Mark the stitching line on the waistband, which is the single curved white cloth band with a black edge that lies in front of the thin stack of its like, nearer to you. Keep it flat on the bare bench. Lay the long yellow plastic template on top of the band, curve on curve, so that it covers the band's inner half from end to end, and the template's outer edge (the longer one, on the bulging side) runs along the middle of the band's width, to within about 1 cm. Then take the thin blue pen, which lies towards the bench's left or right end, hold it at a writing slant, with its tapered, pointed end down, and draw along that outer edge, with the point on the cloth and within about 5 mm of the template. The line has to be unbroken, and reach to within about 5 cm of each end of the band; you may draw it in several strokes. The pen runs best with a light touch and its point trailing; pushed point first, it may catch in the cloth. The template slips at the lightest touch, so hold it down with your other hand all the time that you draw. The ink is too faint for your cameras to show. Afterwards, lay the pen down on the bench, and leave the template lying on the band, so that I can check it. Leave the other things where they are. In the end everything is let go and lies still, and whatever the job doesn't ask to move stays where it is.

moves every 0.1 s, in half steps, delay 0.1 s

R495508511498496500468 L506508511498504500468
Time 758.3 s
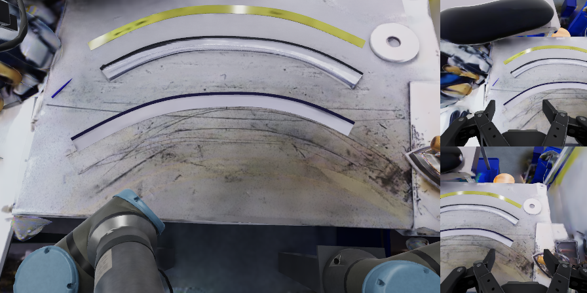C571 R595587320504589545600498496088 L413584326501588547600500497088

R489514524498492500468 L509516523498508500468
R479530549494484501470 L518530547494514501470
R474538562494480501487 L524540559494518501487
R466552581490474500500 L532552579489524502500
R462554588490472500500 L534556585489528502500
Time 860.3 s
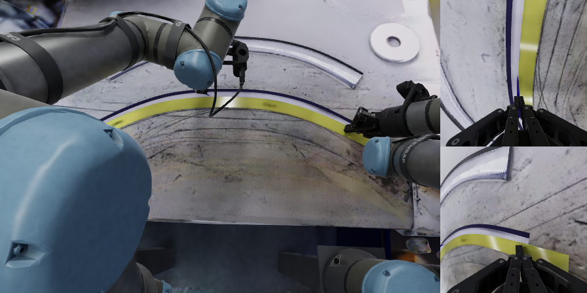C571 R586685323456586525576551459000 L481675351474597499502500400005

L475500501
L474500496500498502495
L467500499502496502495
L468500497
L476500499500496500495
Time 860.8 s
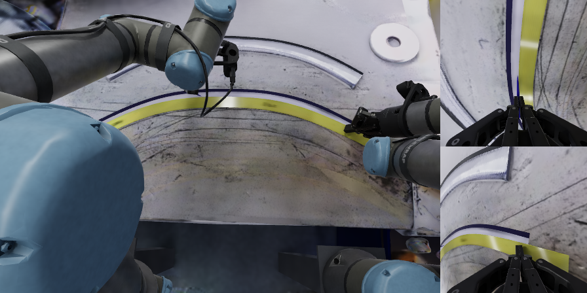C571 R586685323456586525576551459000 L474675351472596499504500400005

L476500499500496502495
L474500498
L468500497502494502495
L468500497500494502495
L478500499
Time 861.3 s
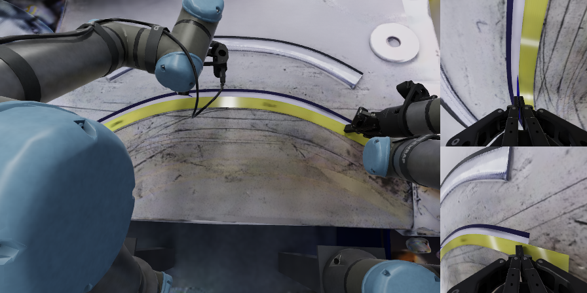C571 R586685323456586525576551459000 L468675350471596498507500400005

L476500497500496502495
L475500494500494502495
L466500495500492502495
L468500495500492502495
L477500495
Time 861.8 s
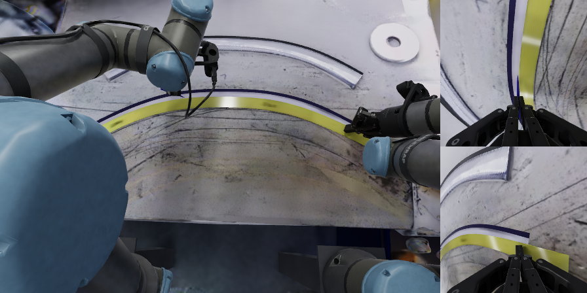C571 R586685323456586525576551459000 L461675349470595496512499401005

L477498495502496502495
L475498494502494502495
L466500495500492502495
L468500495500492502495
L477500495
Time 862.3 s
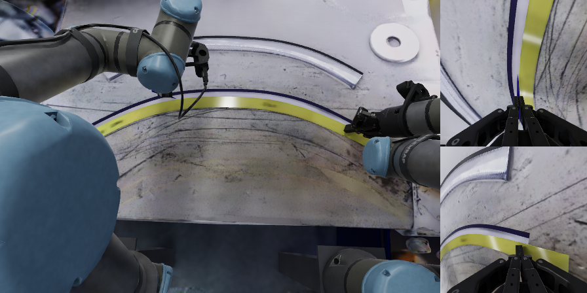C571 R586685323456586525576551459000 L455675348469595494517500401005

L477500493500496502495
L475500494500494502495
L467500493500492502495
L469500491500492502495
L477500493
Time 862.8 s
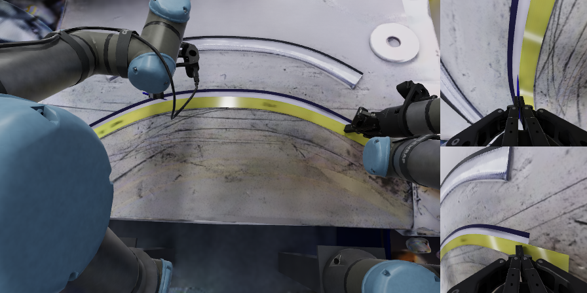C571 R586685323456586525576551459000 L449675346468594492521499402005

L477500493500496502495
L475500492500496502495
L469500491500494502495
L469500491502492502495
L477500493502494502495
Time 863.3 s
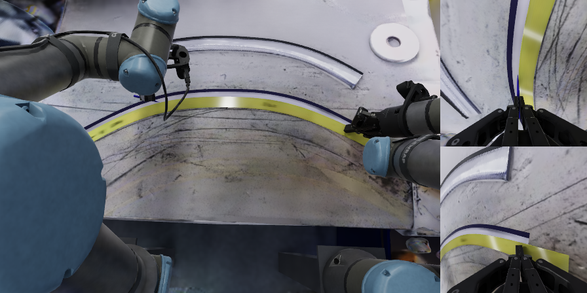C571 R586685323456586525576551459000 L443675344467594491525499403005

L477500491500494502495
L475500490500494502495
L468500489500492502495
L470500489500492502495
L477500493
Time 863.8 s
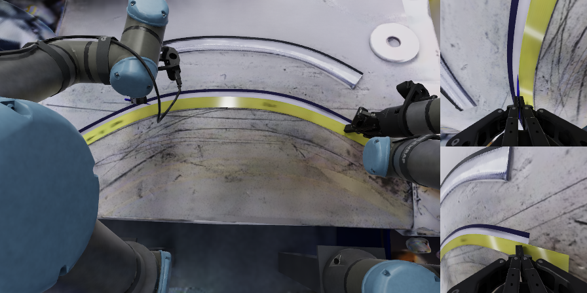C571 R586685323456586525576551459000 L437675342465593489531500405005

L477500491500494502495
L476500489
L470500487500492502495
L470500487500492502495
L477500491500494502495
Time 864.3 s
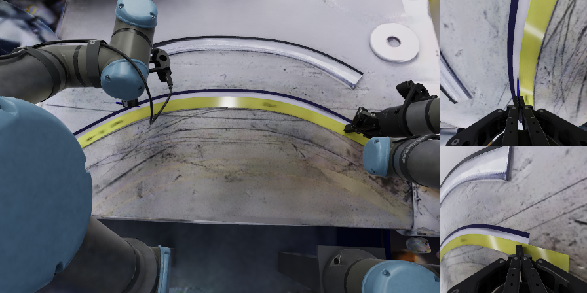C571 R586685323456586525576551459000 L431675340465593487535500406005

L478500489500496502495
L478500489500496502495
L470500485500492502495
L470500485500492502495
L477500491
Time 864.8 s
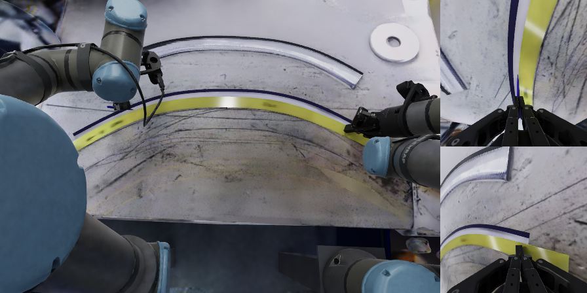C571 R586685323456586525576551459000 L425675337464592484539500408005

L480500489500496502495
L478500489500496502495
L470500485500494502495
L470500485
L478500489500496502495
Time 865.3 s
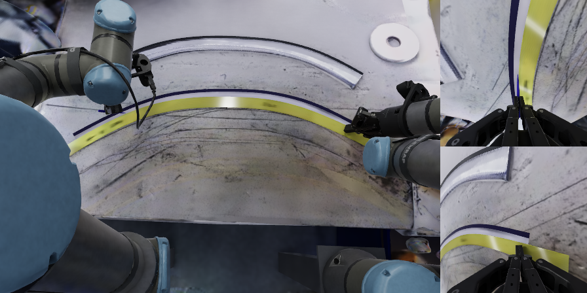C571 R586685323456586525576551459000 L420675334464591482543500410005

L478500489
L478500489500494502495
L471500483
L473500484500494502495
L478500487
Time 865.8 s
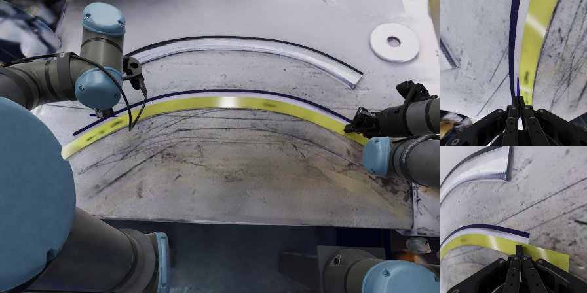C571 R586685323456586525576551459000 L414675331463591481546500411005

L480500489500496502495
L476500487500496502495
L471500483500494502495
L471500483498496502495
L480500489
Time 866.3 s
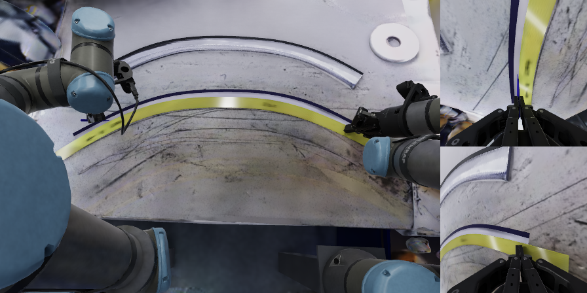C571 R586685323456586525576551459000 L408675327463590479549500413005

L480500487500498502495
L479500485500496502495
L471500481
L473500484500496502495
L480500487
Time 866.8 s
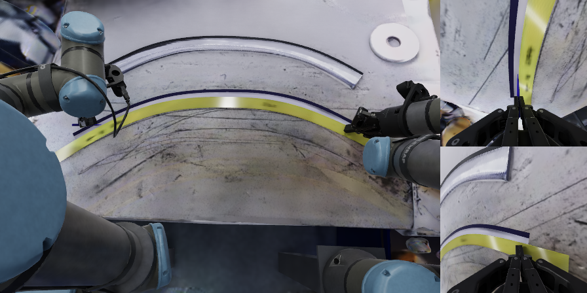C571 R586685323456586525576551459000 L403675324462590477551500414005

L482500490500496502495
L482500490
L478500487498496502495
L480500487
L482500488
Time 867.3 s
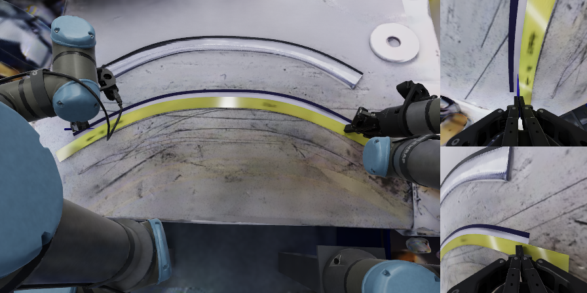C571 R586685323456586525576551459000 L399675321462589475553500415005

L486502491
L489500494500498502495
L489500494
L489500494
L489502494
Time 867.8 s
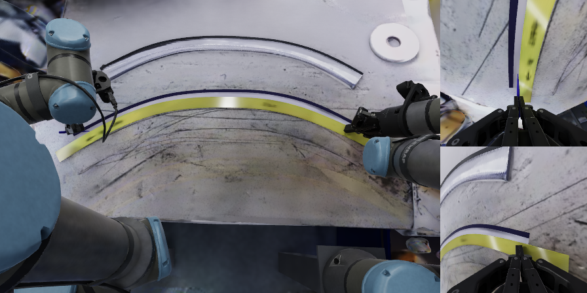C571 R586685323456586525576551459000 L396675319461588474554500416005

L491500494
L491500494
L493500494500498500495
L493500496
L495500497
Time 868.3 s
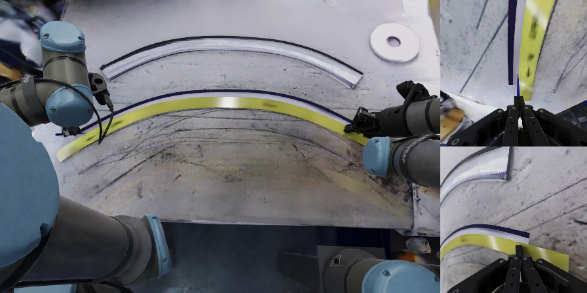C571 R586685323456586525576551459000 L394675317461588474555500416005

L495500497
L495500497
L495500497
L496500499
L496500499500498502495
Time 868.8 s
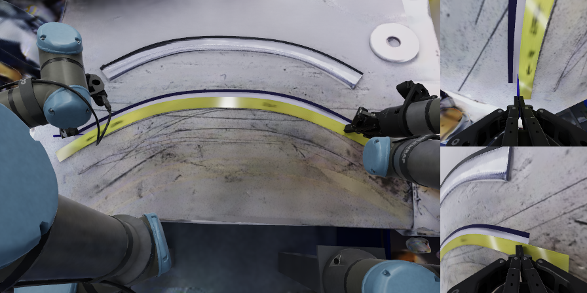C571 R586685323456586525576551459000 L393676317461588474555499417005

L496500499
L495500497
L496500499
L495500497
L497500497
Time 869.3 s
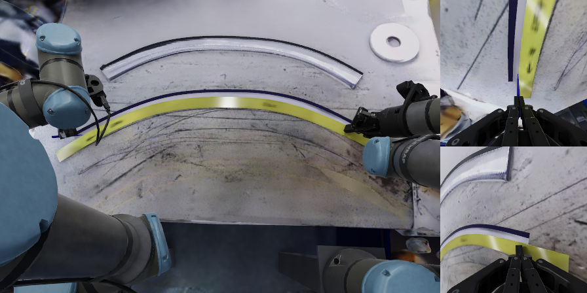C571 R586685323456586525576551459000 L392675316461588473556500417005

L495500497
L496500499
hold
hold
hold
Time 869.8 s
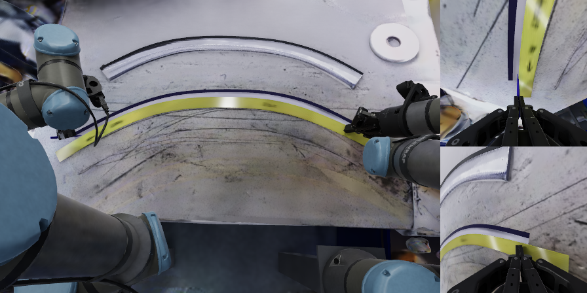C571 R586685323456586525576551459000 L391675315461588473556500417005

hold
L500492500
L500484500
L500468500
L499460504
R500490500 L495472521509500488495
R500480500 L492492537518500475495
R500454500 L489508549524500464495
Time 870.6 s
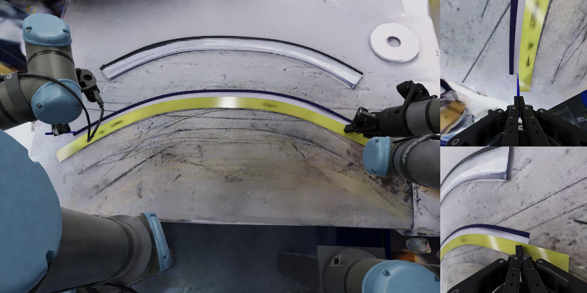C571 R586685323456586524576550458000 L391670317464590476556500417005

R502436502 L490510547524502464495
R501422504 L490512547524502464495
R501422504 L492512547524502466495
R500428502 L492514547524500466495
R500434502 L492518545524502464495
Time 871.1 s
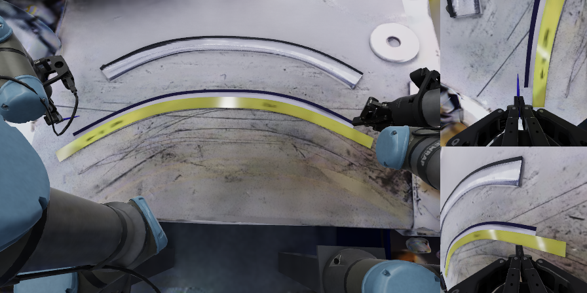C571 R586671323456586524576550458000 L388672327491599494555500416005

R500450502 L491524541524502464495
R501460504 L491528539522502464495
R500474502 L495534530522500466495
R502480502 L497536524522500464495
R500488502 L499536514518500475495
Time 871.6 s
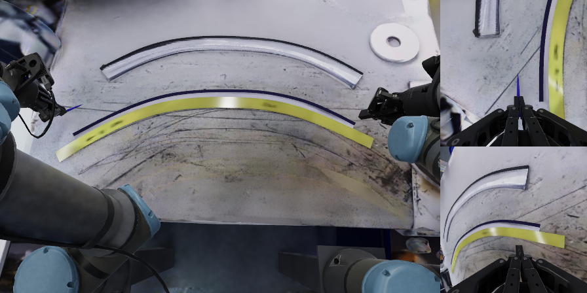C571 R586662323456586524576550458000 L387678335518598512554500416005

R502494502 L500532508510500484495
R500496502 L502524502503500495495
R500496502 L502518500
R500496502 L500510500
R500496502 L502508500
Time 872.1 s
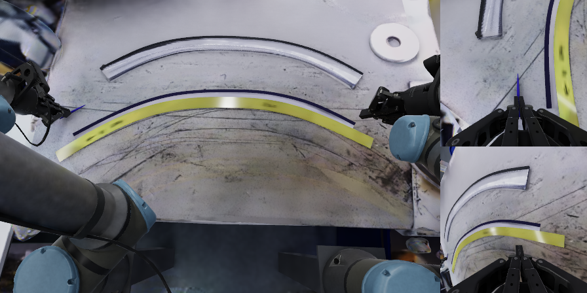C571 R586661323456586524576550458000 L387684337528594518554500416005

L502504500
hold
hold
hold
R500500500500502500526 L502502500500500498522
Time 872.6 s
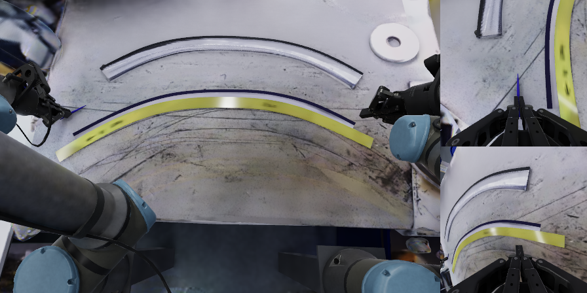C571 R586660323456586524576550459000 L387684337528594518554500416005

R500500500500502500526 L500502500500500498522
R500500500500502500524 L500500500500500500521
R500502500500500500512 L498500500500500500509
hold
hold
